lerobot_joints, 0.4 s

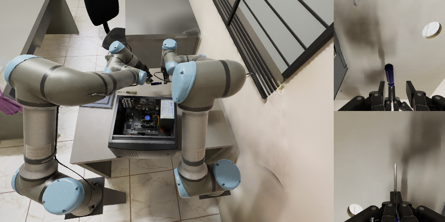R joints 92 -55 91 -127 -89 88, 655 -151 119, 0 0 -100, -100 -6 0, 5. L joints 62 -49 87 -146 -122 -123, 661 -51 160, 0 -57 -82, 100 0 0, 38. Camera -59 -14 980, 48 -12 -87, -13 -99 6
{"right_j1.pos": 92.1, "right_j2.pos": -55.2, "right_j3.pos": 91.4, "right_j4.pos": -126.9, "right_j5.pos": -88.5, "right_j6.pos": 88.4, "right_grip.pos": 5, "left_j1.pos": 61.8, "left_j2.pos": -48.8, "left_j3.pos": 87.1, "left_j4.pos": -146.3, "left_j5.pos": -121.7, "left_j6.pos": -123.3, "left_grip.pos": 44}

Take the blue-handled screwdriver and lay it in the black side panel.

{"right_j1.pos": 94.4, "right_j2.pos": -54.1, "right_j3.pos": 88.9, "right_j4.pos": -125.6, "right_j5.pos": -88.6, "right_j6.pos": 94.2, "right_grip.pos": 0, "left_j1.pos": 61.8, "left_j2.pos": -48.8, "left_j3.pos": 87.1, "left_j4.pos": -146.3, "left_j5.pos": -121.7, "left_j6.pos": -123.3, "left_grip.pos": 43}
